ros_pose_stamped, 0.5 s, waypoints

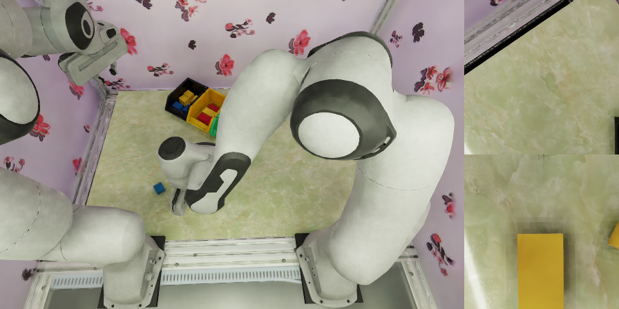R 196 137 74, 0 -1 -100, 97 -24 0, 55. L 499 390 313, -1 0 -100, 83 -56 -1, 37. Camera -115 1 851, 51 -1 -86, -2 -100 0
right_pose: {position: {x: 0.1961, y: 0.1372, z: 0.0740}, orientation: {x: 0.789, y: 0.615, z: -0.003, w: 0.005}}
right_gripper: {position: 0.0555}
left_pose: {position: {x: 0.4993, y: 0.3896, z: 0.3130}, orientation: {x: -0.882, y: -0.472, z: 0.002, w: 0.002}}
left_gripper: {position: 0.0374}

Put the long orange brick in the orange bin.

right_pose: {position: {x: 0.2009, y: 0.1513, z: 0.0403}, orientation: {x: 0.789, y: 0.614, z: -0.001, w: -0.002}}
right_gripper: {position: 0.0562}
left_gripper: {position: 0.0379}
